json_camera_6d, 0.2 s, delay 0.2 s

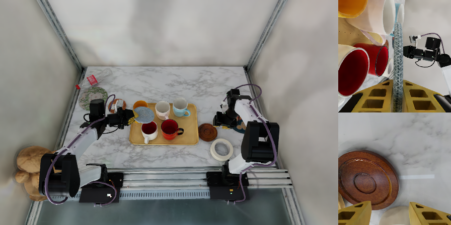R 271 74 992, -17 48 86, 98 19 9, 37. L -157 18 901, 89 -14 43, 27 -62 -74, 5. Camera 951, 0 -52 -85
{"right": {"position": [0.271, 0.074, 0.992], "rotation": [0.118, -0.855, 0.505, 0.978, 0.188, 0.090], "gripper": 0.037}, "left": {"position": [-0.157, 0.018, 0.901], "rotation": [-0.368, -0.774, 0.515, 0.265, -0.618, -0.740], "gripper": 0.005}}

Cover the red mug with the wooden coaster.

{"right": {"position": [0.269, 0.079, 0.989], "rotation": [0.110, -0.845, 0.524, 0.978, 0.187, 0.097], "gripper": 0.038}, "left": {"position": [-0.157, 0.045, 0.908], "rotation": [-0.352, -0.797, 0.491, 0.258, -0.586, -0.768], "gripper": 0.000}}
